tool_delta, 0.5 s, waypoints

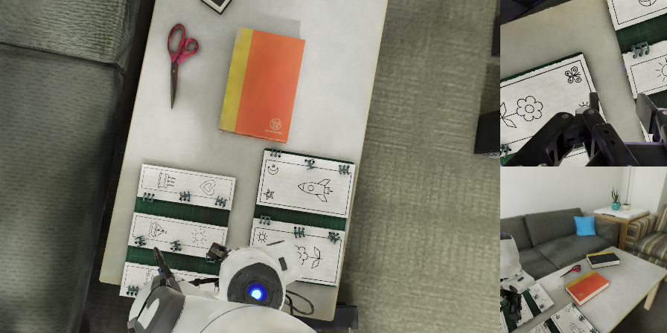R 21 837 -156, -3 100 -8, -88 1 48, 42. Camera 965, 5 100 5, 100 -5 0

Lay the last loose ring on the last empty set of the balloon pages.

R472472486500494500499
